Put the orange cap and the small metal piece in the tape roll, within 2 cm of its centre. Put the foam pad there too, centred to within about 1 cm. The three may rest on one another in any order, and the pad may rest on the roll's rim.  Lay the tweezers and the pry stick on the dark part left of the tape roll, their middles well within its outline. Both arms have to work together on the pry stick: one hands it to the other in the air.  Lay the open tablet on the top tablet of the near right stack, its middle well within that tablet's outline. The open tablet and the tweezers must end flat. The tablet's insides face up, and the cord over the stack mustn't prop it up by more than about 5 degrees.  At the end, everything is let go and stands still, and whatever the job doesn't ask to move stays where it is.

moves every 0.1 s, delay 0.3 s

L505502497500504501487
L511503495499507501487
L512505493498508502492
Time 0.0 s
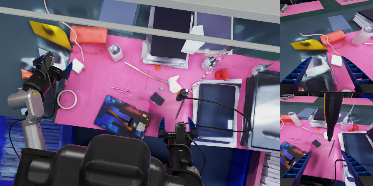C582 R543825265500560580600500501102e558754150 L414828332530561574592502462102e408790217

L512504493499509502500e477492498
L507503496500506501500e477492497
L505505494499505502484
L510505493499507502484
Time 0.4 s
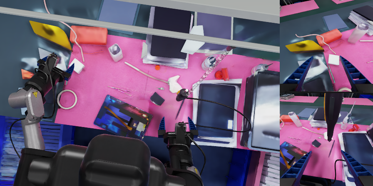C582 R543825265500560580600500501102e558754150 L419829331537562570588502452090e405789217

L512504493499509503490
L512505493498509503500
L510503495499507502500e489495503
L510503495499507501485e489495503
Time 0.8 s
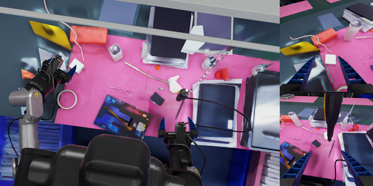C582 R543825265500560580600500501102e558754150 L423831328541564565583504444075e400787217

L510505494499508502485
L512505493499509502491
L512504493499509502500
L509503495499506502500
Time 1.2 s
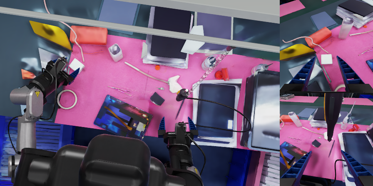C582 R543825265500560580600500501102e558754150 L428832326546565560576505435061e397786219

L509503495499506502485
L511503494499508502485
L512504494499509502490
L512504494500509502500
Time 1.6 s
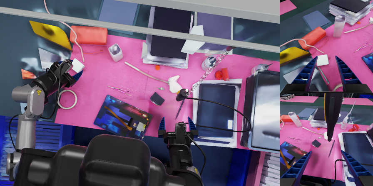C582 R543825265500560580600500501102e558754150 L432833323551567554569505428055e395785220

L509503495500507502500
R500502500498502502480 L509503494499507502488
R500503501497505503480 L511504494499508502488
R499502503497506504488 L512504494499509502493
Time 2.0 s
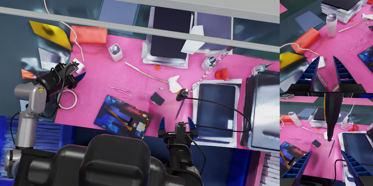C582 R543825265500560580600500501102e558754150 L437835321555569547560506421046e395785223

R498503503497506505500 L512504494499509502500
R499502502498505503500 L509503495499507502500
R499502502497505503477 L509503495499507502500
R498503502496506504477 L510504494499508502500
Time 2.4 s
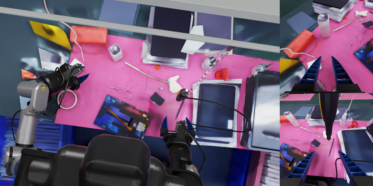C582 R543827265503564577600504493083e556757151 L442836319559570540550507414034e394784226

R498502504497506505486 L512504494499509502500
R498503503497506505500 L512504493499509502500
R500502502497505503500 L509503495500507502500
R500502503497505504478 L509503495500507502500
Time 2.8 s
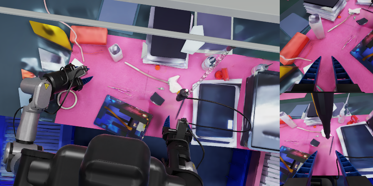C582 R543828266505568573598509484061e555760153 L447838316561572532541506409034e394784229

R499503503497506505478 L510504494499508502500
R500503504496507504487 L511504494499508502500
R500503504496507504500 L511504494499509502500
R500502504498505503500 L509503495499507502500e495495511
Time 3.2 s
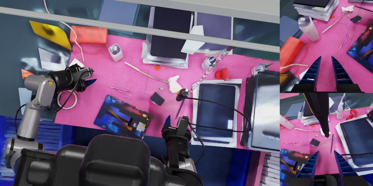C582 R543830266507572569596513476040e553764155 L452839314563574525531506405034e394784232

R501503503497505503486 L509503495499507502500e494494511
R501505503495506504486 L509504494499508502500
R502505505496506504492 L511504494499509502500
R502505505496506504500 L511504494500509502500
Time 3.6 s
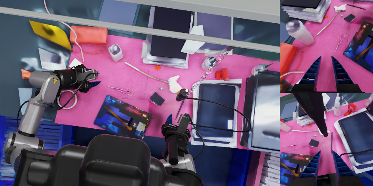C582 R543832266509577563593516468033e551768158 L456841312563575517520506402034e395783237

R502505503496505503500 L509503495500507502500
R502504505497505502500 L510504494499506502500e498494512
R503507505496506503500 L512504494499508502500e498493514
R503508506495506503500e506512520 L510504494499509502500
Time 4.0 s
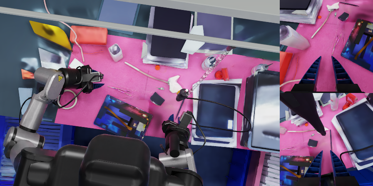C582 R543834268509581558589518459025e549773163 L461842309563577510509505401034e395782241

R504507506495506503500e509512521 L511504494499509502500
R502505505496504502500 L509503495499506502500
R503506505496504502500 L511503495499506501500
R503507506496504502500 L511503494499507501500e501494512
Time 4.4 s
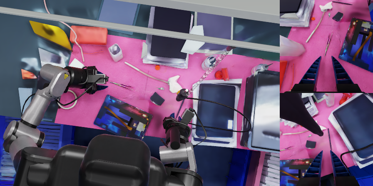C582 R544837269510586551585519451025e549777169 L465844307561579501497504400034e396780246

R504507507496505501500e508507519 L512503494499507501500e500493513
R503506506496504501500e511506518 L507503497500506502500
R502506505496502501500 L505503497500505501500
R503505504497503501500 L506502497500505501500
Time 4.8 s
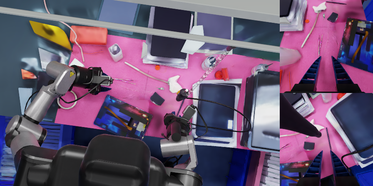C582 R546840270511589544581518444025e550780176 L470845304560580495488502401034e398779250

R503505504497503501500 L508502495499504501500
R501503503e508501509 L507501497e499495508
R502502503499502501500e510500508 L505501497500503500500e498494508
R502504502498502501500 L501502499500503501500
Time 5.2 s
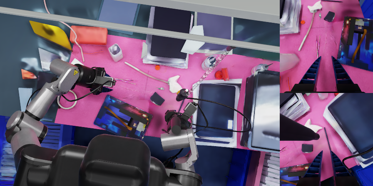C582 R546843272511591539579516440025e553782181 L472846304558581491482502402034e399778254

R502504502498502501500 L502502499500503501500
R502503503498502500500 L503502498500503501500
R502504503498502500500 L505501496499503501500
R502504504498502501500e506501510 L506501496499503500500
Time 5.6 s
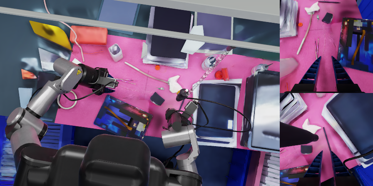C582 R547844273511592537577516438025e555783185 L473846303558581489478502402034e400776256

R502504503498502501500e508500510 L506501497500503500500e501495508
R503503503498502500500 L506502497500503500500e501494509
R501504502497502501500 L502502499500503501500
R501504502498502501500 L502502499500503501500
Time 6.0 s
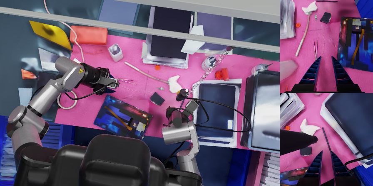C582 R548845274512593534575514435025e555783188 L476847301557581486474501403034e401776258

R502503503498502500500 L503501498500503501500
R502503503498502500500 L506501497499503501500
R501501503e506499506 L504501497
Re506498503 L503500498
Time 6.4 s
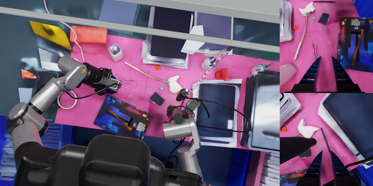C582 R548847274512595530573512433025e556784191 L476847301555582484471501404034e402774260

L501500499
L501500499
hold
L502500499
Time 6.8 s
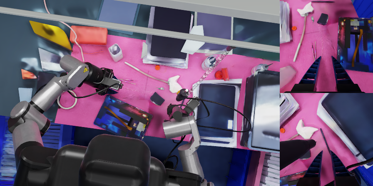C582 R548847275512595529572512432025e557784192 L477847301554582482469500405034e403774261

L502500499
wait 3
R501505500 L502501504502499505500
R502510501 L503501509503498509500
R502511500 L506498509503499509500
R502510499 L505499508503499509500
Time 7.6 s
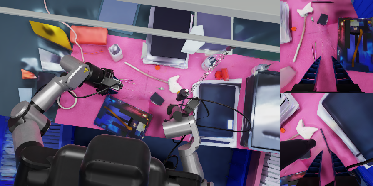C582 R548848275512595530572512432025e557784192 L477848301552584483470499404034e404774262

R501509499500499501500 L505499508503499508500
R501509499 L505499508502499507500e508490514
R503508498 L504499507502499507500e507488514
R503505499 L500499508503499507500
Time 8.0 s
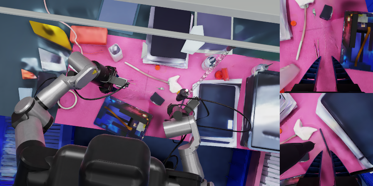C582 R548852276511595530573513433025e557784192 L479848305541590488472500404034e407772266

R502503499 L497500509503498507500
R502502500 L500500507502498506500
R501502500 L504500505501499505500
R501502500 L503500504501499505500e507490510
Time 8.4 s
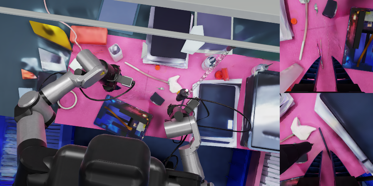C582 R549854275510595530573513433025e557784192 L480848307532594491474500403034e411769270

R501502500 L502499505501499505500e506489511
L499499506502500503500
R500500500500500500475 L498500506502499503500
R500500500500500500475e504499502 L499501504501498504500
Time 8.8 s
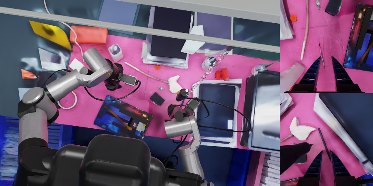C582 R549855275511595530573513433025e557784192 L482848309525596493475499403034e414767273

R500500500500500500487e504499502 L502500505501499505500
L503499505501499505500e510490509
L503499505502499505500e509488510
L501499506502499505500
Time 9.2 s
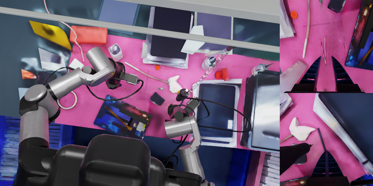C582 R550855275511595530573513433000e558783192 L481848311520598495477500403034e417765275

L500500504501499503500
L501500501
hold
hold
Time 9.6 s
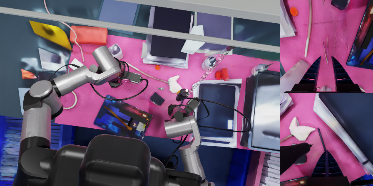C582 R549855275511595530573513433000e558783192 L482848312514599497478500402034e421762278

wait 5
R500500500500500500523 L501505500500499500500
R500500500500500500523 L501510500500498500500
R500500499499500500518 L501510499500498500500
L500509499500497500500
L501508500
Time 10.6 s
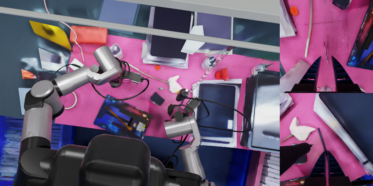C582 R549855275510595530573513433020e558783192 L482850313514599497480500402034e422762277

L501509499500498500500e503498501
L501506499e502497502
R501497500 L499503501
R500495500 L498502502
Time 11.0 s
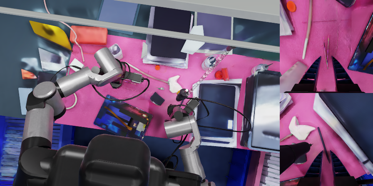C582 R549855275510595529573513433023e558783192 L483853312514599498483500401034e423763277

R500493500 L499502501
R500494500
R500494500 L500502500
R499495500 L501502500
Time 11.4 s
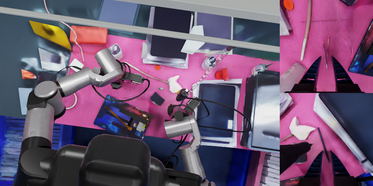C582 R549853275511595529573512432023e558783192 L482854312514599498483500401034e424763277

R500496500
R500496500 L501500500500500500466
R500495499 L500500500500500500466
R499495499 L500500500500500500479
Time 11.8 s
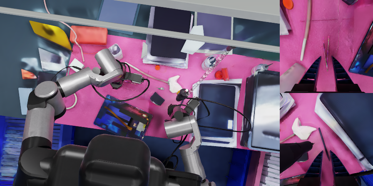C582 R549852275511595529573512432023e559783193 L482855312513599498483500401034e424763277

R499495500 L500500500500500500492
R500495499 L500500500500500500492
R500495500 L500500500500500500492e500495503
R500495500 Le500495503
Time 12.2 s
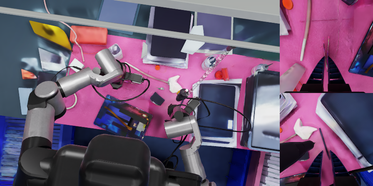C582 R549850275511595529573512432023e559783193 L482855312513599498483500401008e424763277

R499496500 L498500502
R500498500 L497500503
L497500502
L498500501
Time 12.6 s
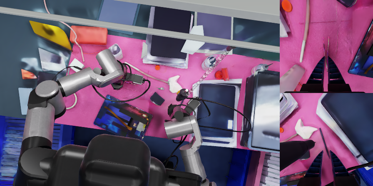C582 R549848275511595529573512432023e559783193 L483855312514599498483500401008e424762278

hold
hold
hold
hold
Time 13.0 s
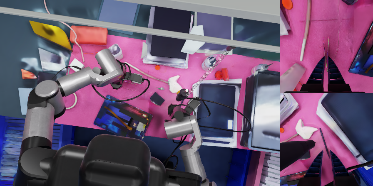C582 R549848275511595529573512432023e559783193 L482855312513599498483500401008e424762278

hold
R499502500 L496495500500499500492
R499505501500501499500 L492491499500497500492
R499507501 L490489499500497500492
R496507501500501500500 L491489498500497500492
R498507501 L491489499
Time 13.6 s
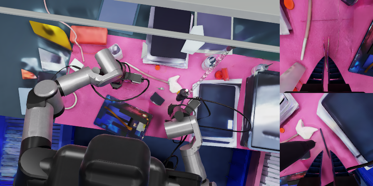C582 R549849275512595529572512432023e559783193 L481853312514599498486500401008e422761278

R497506501 L489493498500497500492
R498506500500501500500 L486496497500495500492
R498505501 L485498497500495500492
R498505500 L485498497500495500492
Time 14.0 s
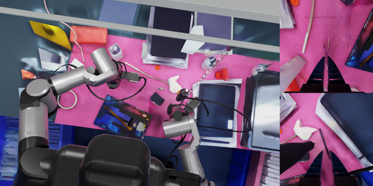C582 R549851275512595529571512431023e558784193 L477849312514599499490501401008e416760278

R498505500500501500500 L485498497500495500492e485493500
R497505500 L485498497500495500492e485492501
R497505500 L485497498500495501492
R498504500 L490498498500497500492
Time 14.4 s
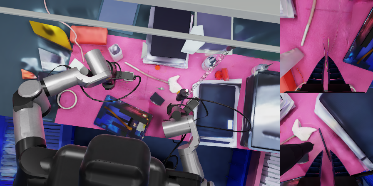C582 R549853276513595530570512430023e557784193 L472848311514599500498500400008e410759277

R498503500 L489499497499497500492
R498502500 L487499498500495500492
R498502500e505499503 L485498498500494500492
R499502500e505499503 L485498497500495500492
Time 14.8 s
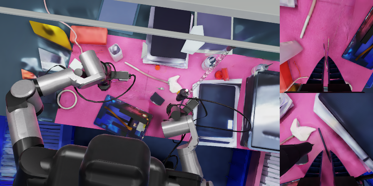C582 R548854276513595530570512430023e557784193 L467847310514599501504500400009e404757277

R500502500 L486498498500495500492
R499502501 L486498498500494500492
R499502500 L487499498500495500492
R499501500500500500477 L487499498500495500492
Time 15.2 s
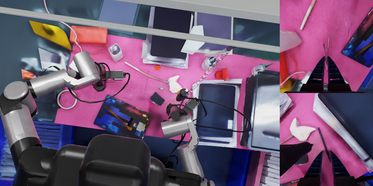C582 R548855276513595530570513430023e558784193 L461846309514599502512500401009e399756275

R499501500499500500477 L486499498500494500492
R499501500499500500489 L485498498500494500492
R498502499 L485499498500494500492
R498501499 L486499498500494500492
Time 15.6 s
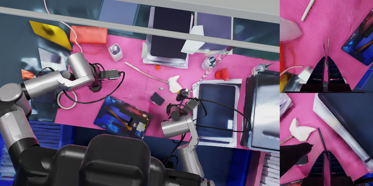C582 R549855276513595530570512430000e558784193 L455846309513599503520500402009e394755273

R498501499 L486499498500494500492
R498501499 L490499498501496500492
R498501499 L490499498501496500492
L488499498500495500492
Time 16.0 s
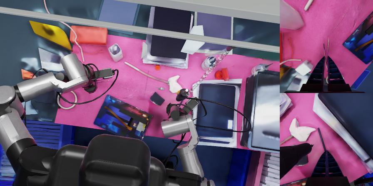C582 R549855276513595529570512430000e558784194 L449845308513599504529500404009e390754271

L485500498500493500492
L485500498500493500492
L485500497500494500492
L487499498500494500492
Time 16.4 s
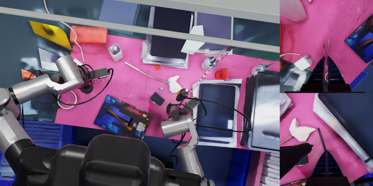C582 R549855276513595529570512429000e558784194 L444845307513599505537500407009e386753269

L487499498500494500492
L487500498500494500492
L485500498500493500492
L485500498500492500492
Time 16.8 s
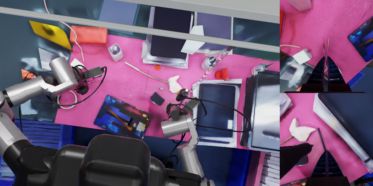C582 R549855276513595529570512429000e558784194 L439844306512599506545500411009e382751266

L485500498500492500492
L490500498500496500492
L490501498500496500492
L488501498500493500492
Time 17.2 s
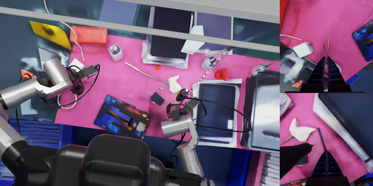C582 R549855276513595529570512429000e558784194 L433844305511599507555500416009e378750263

L485501498500492500492
L486500498501492500492
L487500498500493500492
L487501497500493500492
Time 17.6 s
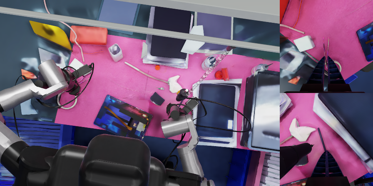C582 R549855276513595529570512429000e558784194 L428845305511599508562500421009e376748261

L486501498500492500492
L485502497500491500492
L485501498500491500492
L489501498500494500492
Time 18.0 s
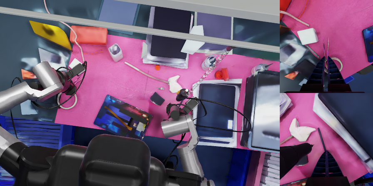C582 R549855276513595529570512429000e558784194 L423845304510599510570500429009e373747258

L489501498500494500492
L488502498500492500492
L485502498500491500492
L485501498500491500492
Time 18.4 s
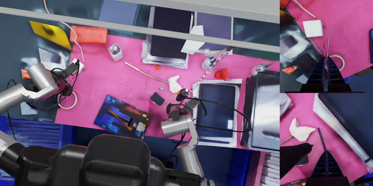C582 R549855276513595529570512429000e558784194 L418845303509599511578500437009e370745256

L484501498500490500492
L485502497500489500492
L485502497500490500492
L486502498500492500492
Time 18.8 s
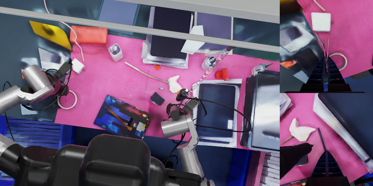C582 R549855276513595529570512429000e558784194 L412846303507599512586500448009e368744253

L486502498500491500492
L486502497500489501492e496502491
L485502497500489501492e496502491
L489502497500492500492
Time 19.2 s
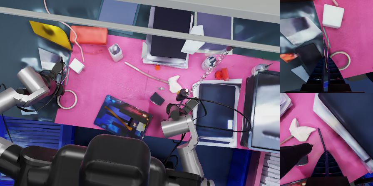C582 R549855276513595529570512429000e558784194 L406847302506599513592500461009e367743251

L489502498500492499492
L486502499500490500492
L484502498500489500492
L488502498500491500492
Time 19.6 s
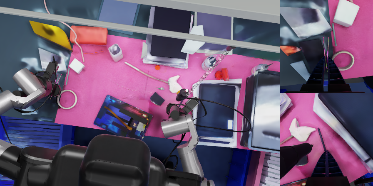C582 R549855276513595529570512429000e558784194 L401847301504599514596500474009e365742248

L490506498500494501492
L494511499500496500492
L496514498499496500492
L501510497499498499516
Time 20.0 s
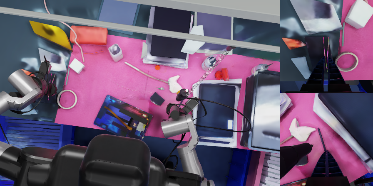C582 R549855276513595529570512429000e558784194 L396848301501599514599501486009e364742247

L503505498500499499516
L504502498500500499513
L503502498
L504501499
